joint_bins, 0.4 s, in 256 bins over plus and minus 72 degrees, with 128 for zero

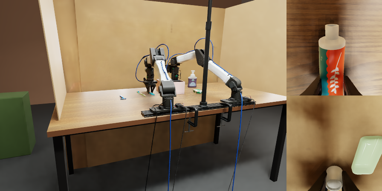R joints 23 149 133 -75 0 -61, 467 -59 19, 1 1 -100, 99 -12 1, 18. L joints -11 146 129 -72 1 -12, 484 153 15, 0 -1 -100, 1 -100 1, 25. Camera -877 726 337, 91 -34 -23, -35 -94 0

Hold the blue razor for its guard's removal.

128 129 130 128 128 128 91 128 128 128 128 128 128 134
